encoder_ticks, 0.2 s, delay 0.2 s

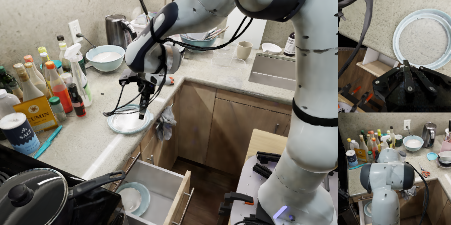R joints -18 21 3 -123 30 141 117, 562 -102 62, 11 30 -95, 43 -87 -23, 0. Camera 167 482 674, 32 -69 -65, -91 -42 0
1846,2281,2077,651,2394,3650,3380,0

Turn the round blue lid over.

1839,2330,2067,722,2400,3623,3416,0
